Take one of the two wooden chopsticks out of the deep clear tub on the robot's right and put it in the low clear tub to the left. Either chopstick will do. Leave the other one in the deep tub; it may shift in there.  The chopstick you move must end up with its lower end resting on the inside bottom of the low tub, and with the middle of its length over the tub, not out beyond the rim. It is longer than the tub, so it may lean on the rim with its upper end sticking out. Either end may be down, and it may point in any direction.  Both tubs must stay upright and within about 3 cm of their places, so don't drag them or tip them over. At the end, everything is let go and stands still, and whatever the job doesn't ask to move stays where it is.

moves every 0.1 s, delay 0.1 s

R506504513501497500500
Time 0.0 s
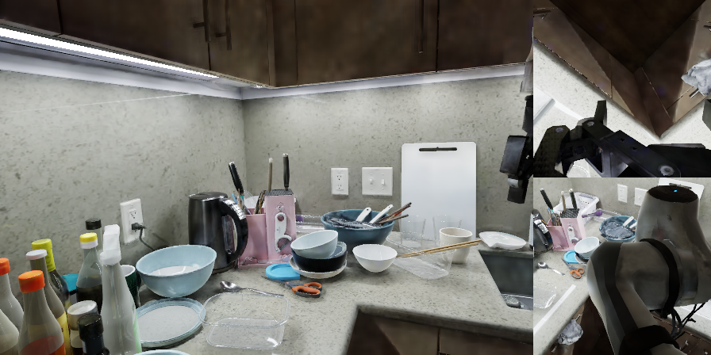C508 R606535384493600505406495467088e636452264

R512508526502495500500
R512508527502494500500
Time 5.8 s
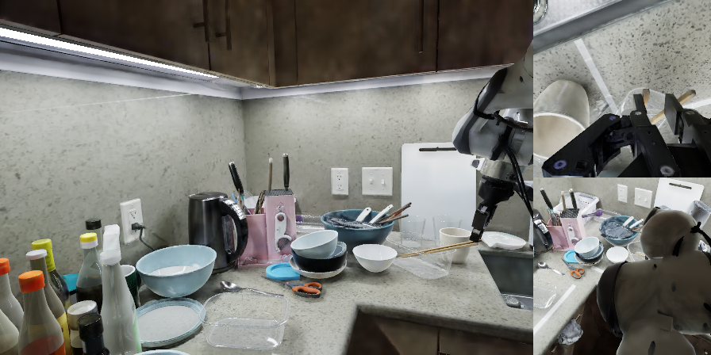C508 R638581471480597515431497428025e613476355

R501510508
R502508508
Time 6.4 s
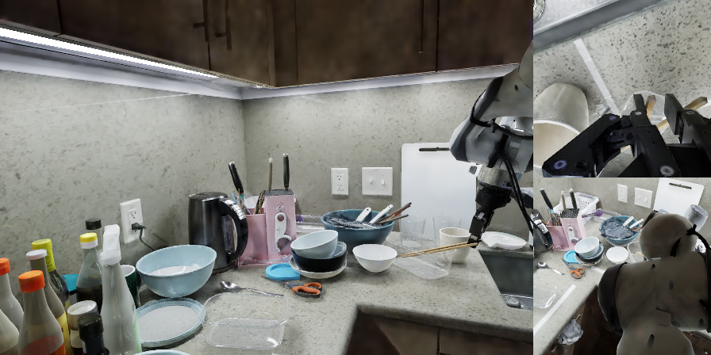C508 R638585472480597516431497428025e613478357

R502504506503500499495
R503502505
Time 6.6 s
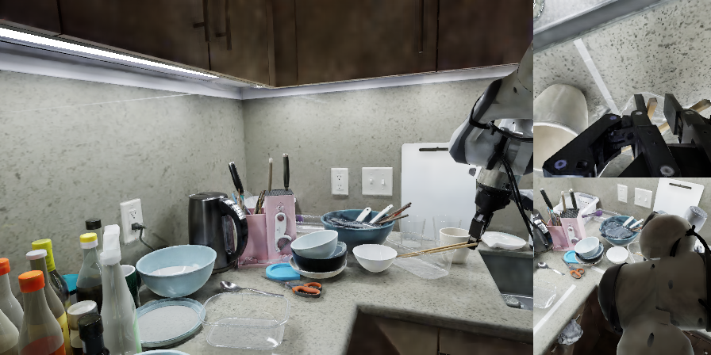C508 R637586472480597516431498428022e613478357

R503500505
R502500505
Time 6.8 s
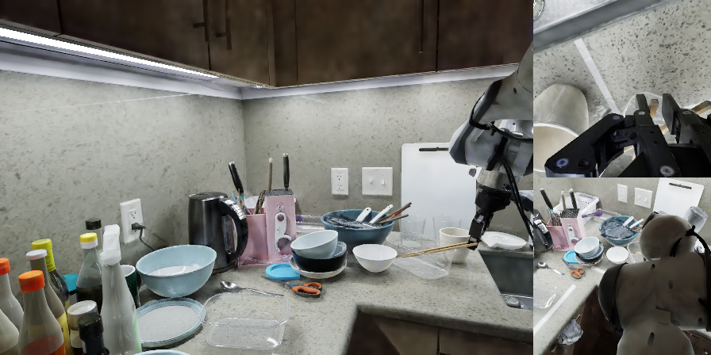C508 R637586472480597516431498428020e613479357

R502500504
R501500503
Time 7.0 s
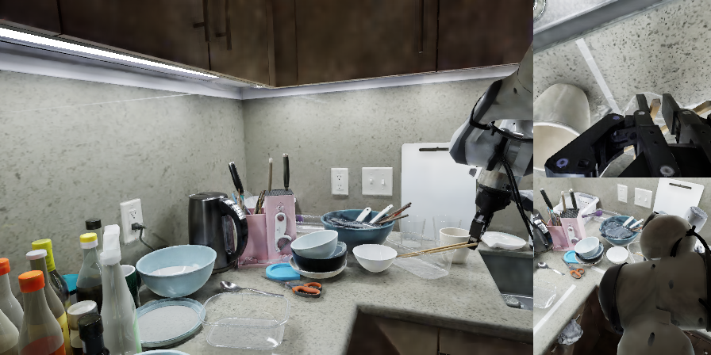C508 R638586473480597517431499428020e613479357

hold
hold
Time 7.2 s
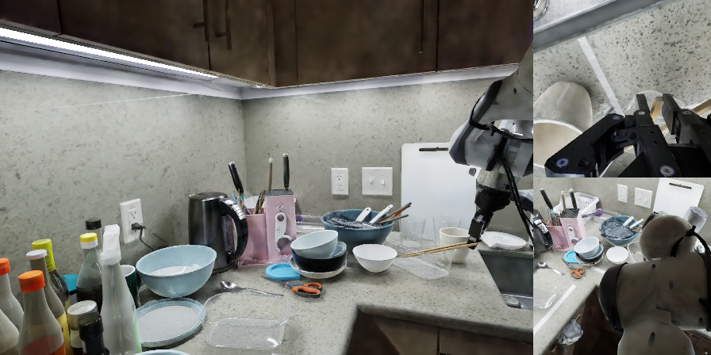C508 R638586473481597518431500428020e613479357

hold
R500501499499500500480
